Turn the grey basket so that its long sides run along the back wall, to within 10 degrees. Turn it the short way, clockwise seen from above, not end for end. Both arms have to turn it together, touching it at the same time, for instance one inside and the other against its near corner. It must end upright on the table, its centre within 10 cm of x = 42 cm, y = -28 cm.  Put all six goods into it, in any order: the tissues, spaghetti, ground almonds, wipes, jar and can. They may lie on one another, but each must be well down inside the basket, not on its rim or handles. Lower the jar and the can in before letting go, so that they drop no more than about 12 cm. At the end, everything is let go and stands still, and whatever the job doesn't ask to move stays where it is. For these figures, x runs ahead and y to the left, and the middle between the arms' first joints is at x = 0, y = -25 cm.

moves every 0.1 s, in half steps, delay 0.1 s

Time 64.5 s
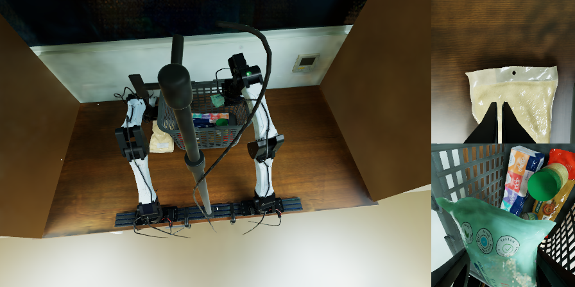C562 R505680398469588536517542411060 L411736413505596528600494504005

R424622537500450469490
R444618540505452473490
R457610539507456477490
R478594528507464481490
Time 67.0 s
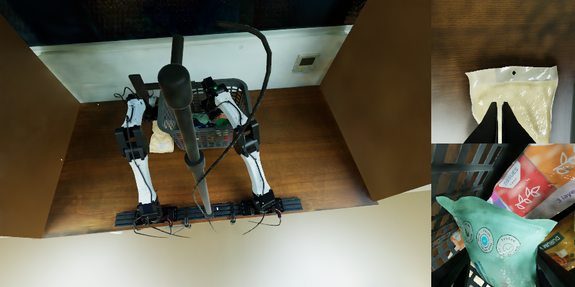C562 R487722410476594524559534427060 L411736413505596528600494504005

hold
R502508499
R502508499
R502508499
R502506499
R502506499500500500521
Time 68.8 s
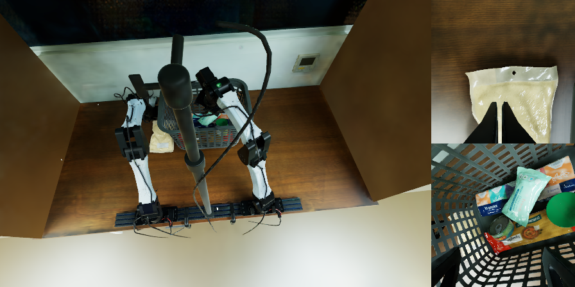C562 R487685392477587543590536474079 L411736413505596528600494504005

R484458392558412445500
R481478387562412445500
R477488384566412448500 L500502500
R476510381566412448500 L501500502
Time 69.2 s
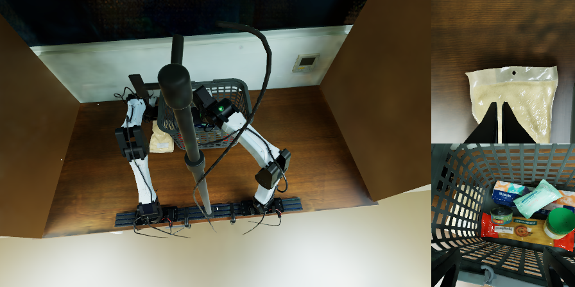C562 R481676373469575558594516529079 L411736413505596528600494504005

R472526382566412448500 L500500500
R465558386568410447500
R457578388568410447500 L500502500
R451612395567408445500 L500500500
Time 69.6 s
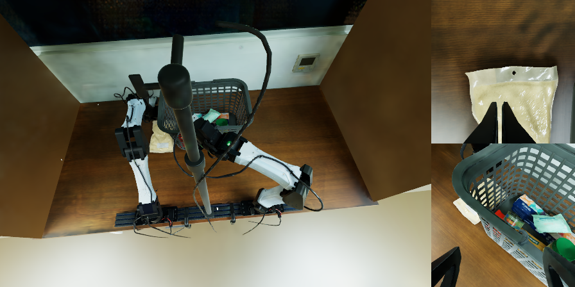C562 R474677352449558564569482571079 L411736413505596528600494504005

R445634404567406445500 L500498500
R441662429566412444500 L500502500
R433676444565414442500 L500506500
R422680476563428443500 L500530496495500498500
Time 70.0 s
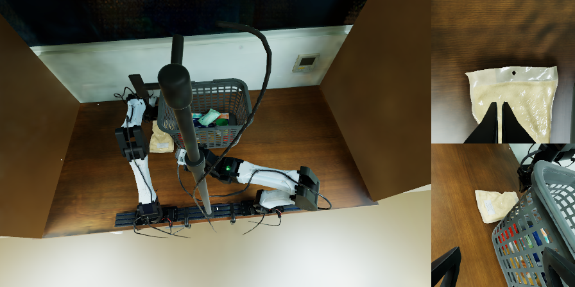C562 R464694339432547556527445579079 L411736414505596528600494504005

R418686500563438443500 L500556491490498498500
R415670532562460445500 L500584491488498499500
R416656556562476450500 L500610491488498499500
R411630583561500455500 L500614491488498499500
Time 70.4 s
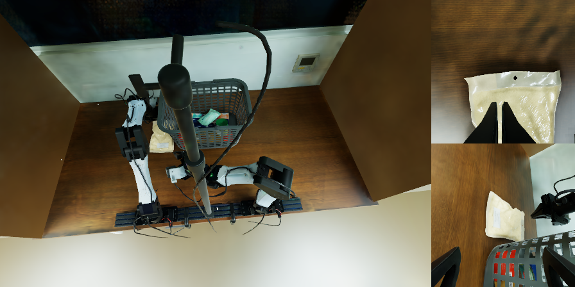C562 R448719341427544552493419558079 L411739415505595530600494504005

R402596605561518466500 L500606491490498498500
R406572614553530477500 L500576496495498498500
R419572613542534482500 L499554498
R449566591529528486500 L501546493493498499500
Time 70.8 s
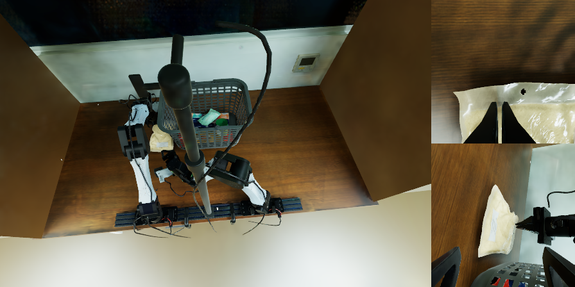C562 R430735355436537567482408533079 L411749416505595531600494504005

R471556578518522491500 L499546489490498498500
R493538554509516496500 L501548488490498498500
R500524536504512498500 L502546486490498498500
R504520518502506499500 L502546486490498498500
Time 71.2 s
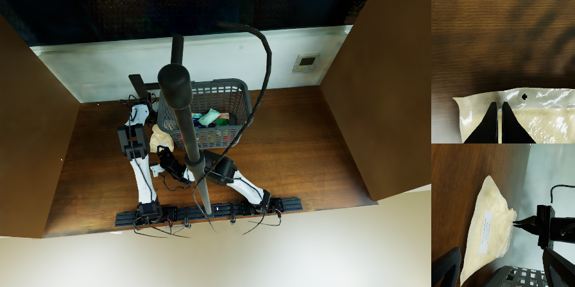C562 R424741365444532576481405526079 L411749417505595532600494504005

R503520512 L501546484490498498500
R503524510 L501542484490498498500
R504526509 L501538484490500498500
R504522509 L501530484490500498500
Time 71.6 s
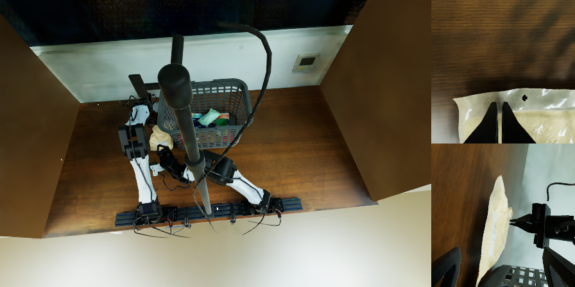C562 R424741366444531577481405525079 L411751417505595532600494504005

R503512507 L502524486493500499500
R500502504 L501522488493500499500
L501522488493500499500
L500520491495500498500
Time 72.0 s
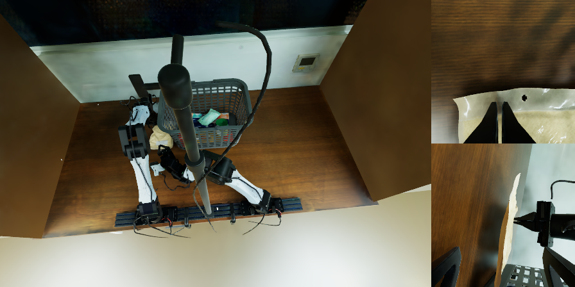C562 R425743367446532578480405525079 L411752417505595532600494504005

L502518490
L502518490
L502518490
L502518490493500499500
L502518490494500501500
L500518491
L500516491
L500516491
L500516491
L500516491
R489504505501500502485 L500516491
R479506512499498503485 L500516491
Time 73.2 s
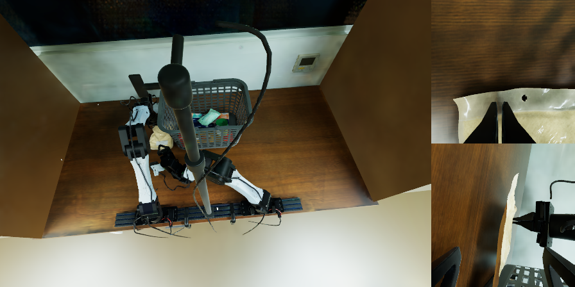C562 R424743367445532578481405525076 L411752417505595531600494504005

R467506534499498503492 L500516491
R461502548502498504500 L500516491
R463504556 L500516491
R465512552498498496500 L500516491
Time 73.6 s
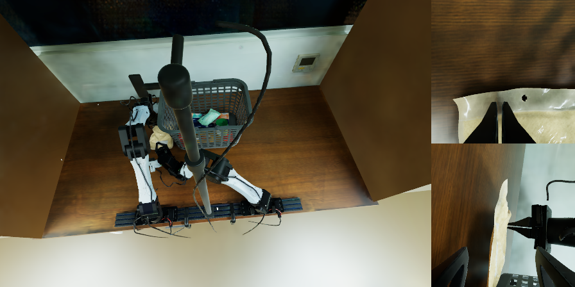C562 R419743374446528579486404524065 L411752417505595531600494504005

R477518535497496490500 L500516491
R485516520497494490500 L500516491
R492512506498494492500 L500516491
R493510499499494494500 L500516491
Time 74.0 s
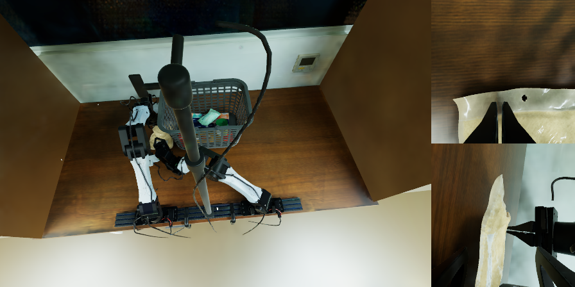C562 R416744381447530580485405525065 L411752417505595531600494504005

R494510496499494494500 L500516491
R494510496499494494500 L500516491
R494508496499494494500 L500516491
R496510495499494494500 L500516491
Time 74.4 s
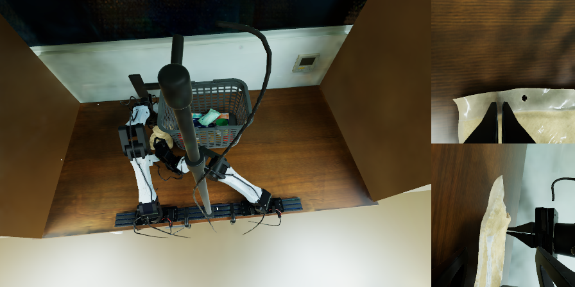C562 R416745381447530579484405525065 L411752417505595531600494504005

R496508495498496496500 L500516491
R498506496 L500516491
L500516491
L500516491
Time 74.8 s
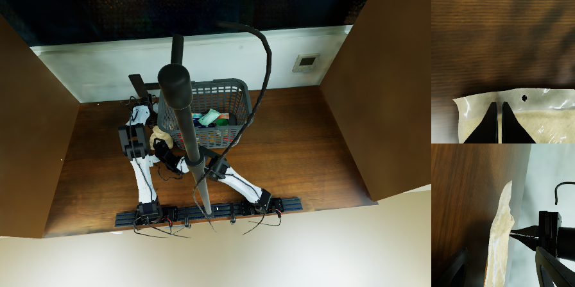C562 R416746380446532578482405526065 L411752417505595531600494504005

L500516491
L500516491
L500516491
R500498500500500500460 L500516491
R500498500500500500460 L500516491
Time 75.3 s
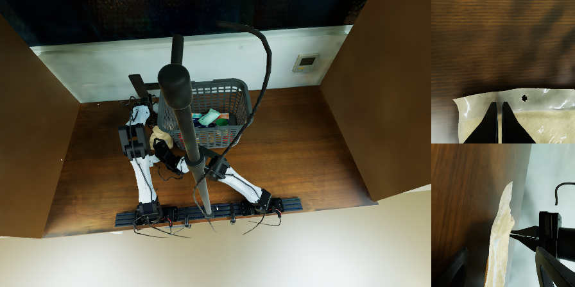C562 R415746380446532578481405526055 L411752417505595531600494504005

R501496502500500500460 L502516490495500498500
R501496502500500500474 L502516490495500498500
R498496501500498500486 L501512488493500499500
R497504495498494496492 L505512487492500497500
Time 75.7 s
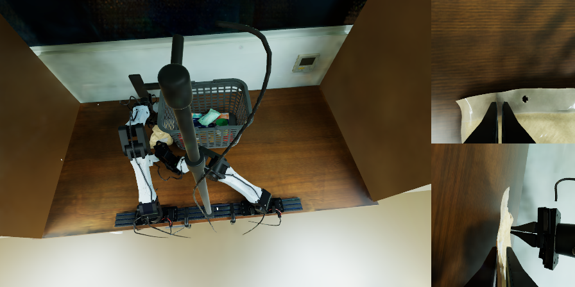C562 R416745381448531580483405525009 L410752418503594533600495505005

R497506495498494496492 L500486487496500497500
R497506495498494496492 L498462487499502498500
R497504495 L490416469501500497500
R497504495 L483370455502498499500
R497504495 L471330421502492499500
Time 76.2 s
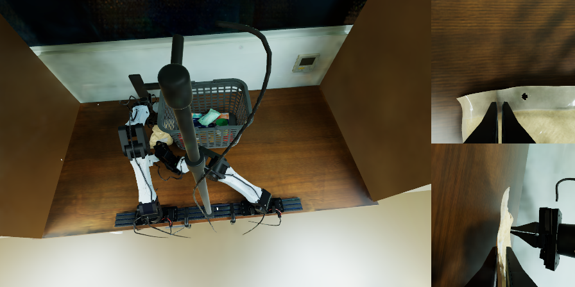C562 R416745381448531579482405525009 L410750415504595530600495505005

R498506496 L460308413512486501500
R497504495 L448288416528480507500
R498502492 L443280405535474512500
R497502493 L443294392536470514500
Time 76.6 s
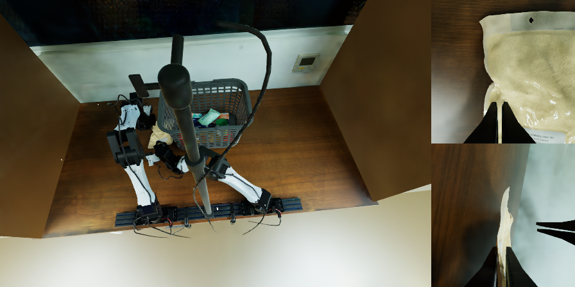C562 R416745381447531579481405524009 L405734396504598521599493513005

R498504492 L443314383535466517500
R495480494501502506493 L443332377534462519500
R490456494502504508493 L444340370537462522500
R475410490503510516493 L445344367538460524500
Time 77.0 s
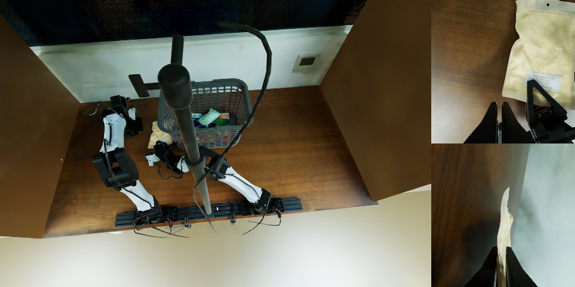C562 R416745381447531579481405524009 L398713375495596529596496529005

R461364488508516525493 L446346362539460526500
R436318482511520537493 L447354363539460526500
R419272479514522547493 L450364360537460526500
R420232494514522556493 L460386380529466524500
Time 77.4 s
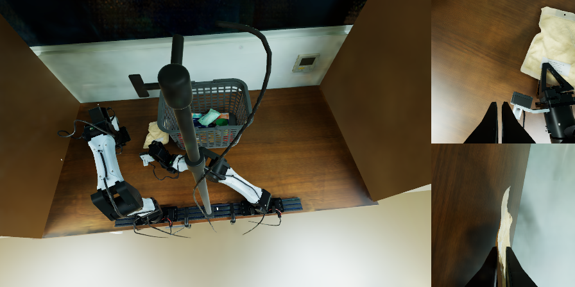C562 R409738378446534577481406528008 L390696352480590538587499549005

R436222511512522561493 L469408399523472520500
R461232525506516557493 L481432438517484516500
R477246531502510555493 L489446463516490515500
R498272532498500547493 L497452479514496515500
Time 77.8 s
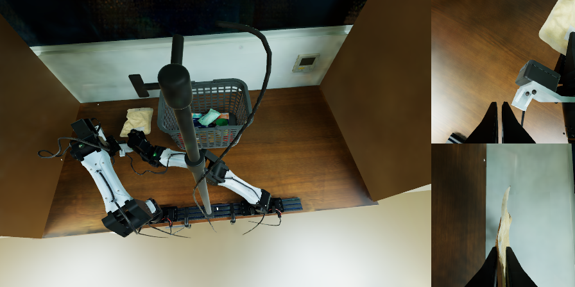C562 R394703377441522578501404528008 L385688338470588538579500561005

R512290534495494545493 L498452483514498515500
R541312544491492542493 L499450485514500515500
R562306550491494546493 L500450487516500515500
R590300543488500553493 L498452486513498514500
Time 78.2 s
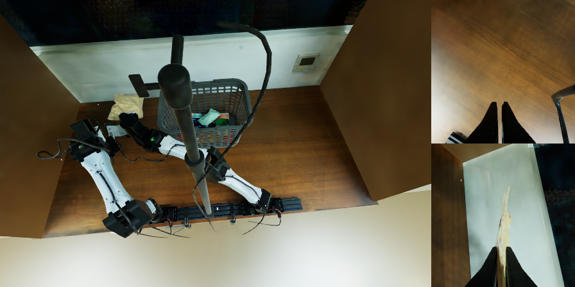C562 R395678382434519572512407536008 L385688338470587538579500562005

R615266531488504559493 L498454486513498514500
R646256521479512563493 L499456489513500514500
R668260517471518565493 L499464494510500511500
R681304517458524565493 L497476499506502508500
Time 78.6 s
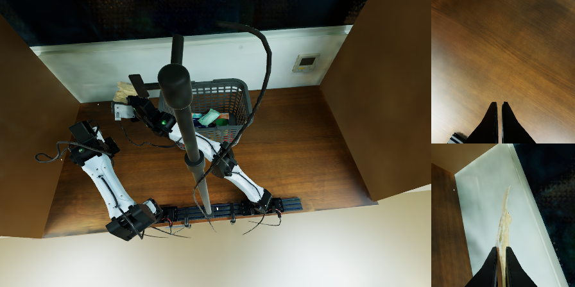C562 R409658388430518569527417549008 L386685336467585541578500562005

R682352519446526562493 L495484504
R679416520429526559493 L497488504
R671454522420526559493 L497492504
R661492524409528560493 L499496503
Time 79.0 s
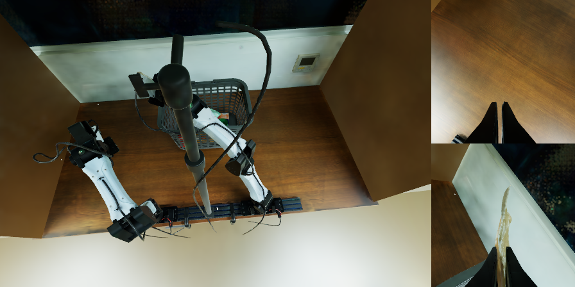C562 R437643391433528569548446569008 L385683336465583543579501562005

R649516523404528558493
R629544522399528558493
R610564520399528558493
R587586520396528557493
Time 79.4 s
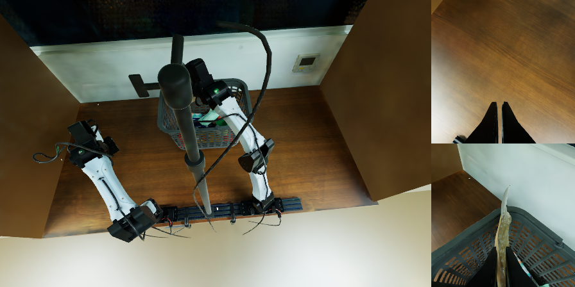C562 R462655397436552557566500575008 L385683336465583543579501562005

R570598517396528557493
R553608514398532556493
R544616512399534553493
R530616512409532551493
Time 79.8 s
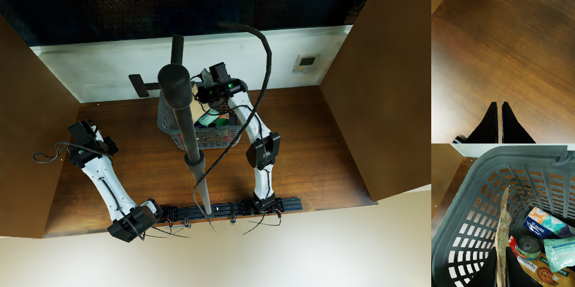C562 R477680400430564533571555544008 L385683336465583543579501562005

R520622515415532545493
R512622516431526536493
R506622517444520527493
R502590519468514517493
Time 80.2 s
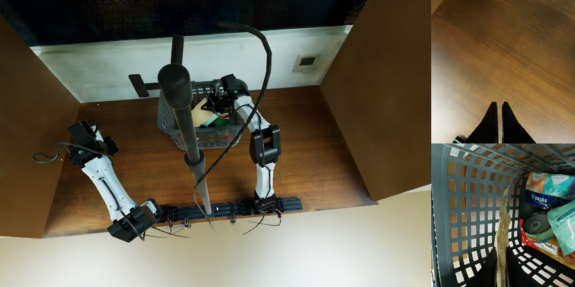C562 R481700401421558518559580503008 L385683336465583543579501562005

R502562521485510510493
R498528519498506505493
R496512520506504504493
R498508519507504501493
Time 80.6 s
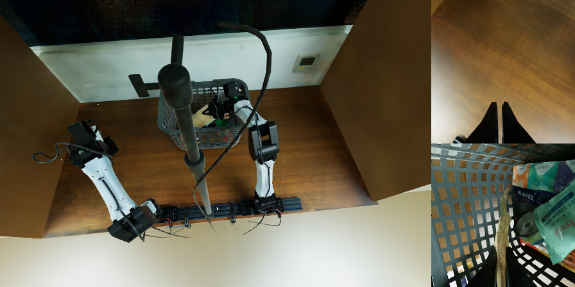C562 R481710402418555515554584491008 L385683336465583543579501562005

R502508517506504499493
R502508517506504499493
R502508517508504498493
R502508519507504497493
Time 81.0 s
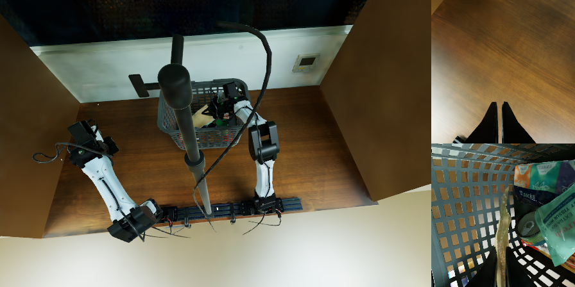C562 R481710402417553515553584492008 L385683336465583543579501562005

R504508513505504496493
R504508513
R503506512
R502502508
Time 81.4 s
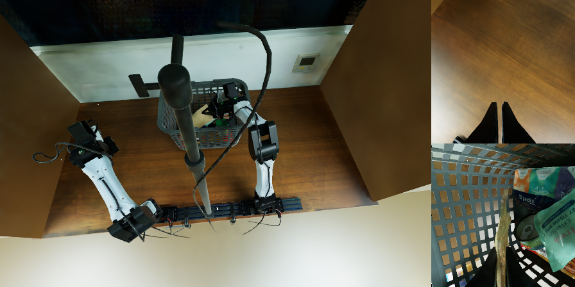C562 R481711404417554517553584493008 L385683336465583543579501562005

R503500505
R502498504
R499496503
hold
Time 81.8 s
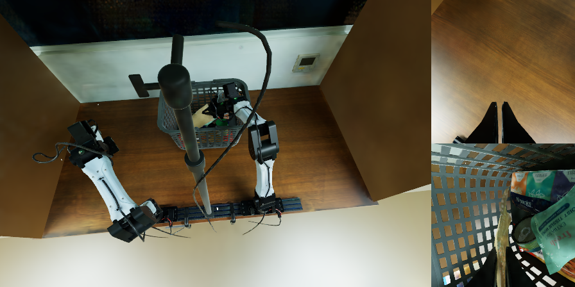C562 R481711404418555518554584493008 L385683336465583543579501562005

R498496501
R498496501
R498496501
R500496500
R500496500
hold
R501498502500500500537 L500500500499500498540
R501498502502498499537 L500500500499500498540
R512506507507498488524 L500500500500500500540
R524516513511498477500 L500500500500500500540
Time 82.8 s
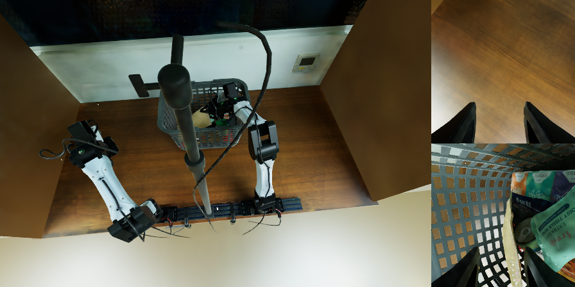C562 R481711404418555518555583493044 L385683336465583543579501562049

R551526527523500456500 L500500500500500500540
R572534539533500440500 L500500500500500500531
R580516546535500434500 L500500500500500500516
R583496547536500436500 L500500500500500500506
